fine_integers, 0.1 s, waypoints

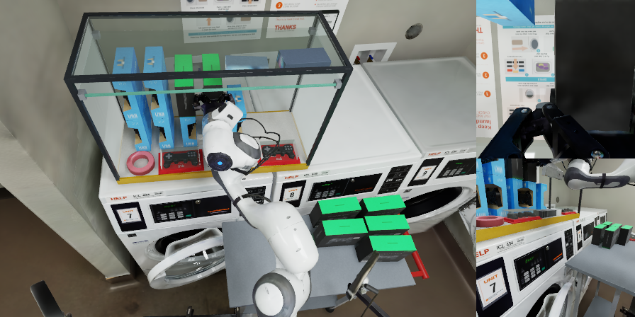R 802 -11 314, 99 6 -14, -6 100 0, 60. Camera 4 -12 1028, 58 -8 -81, -5 -100 7
80206,-1084,31444,-495,17127,444,5984

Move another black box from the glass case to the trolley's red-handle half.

80100,-1146,31797,-536,17054,588,1979
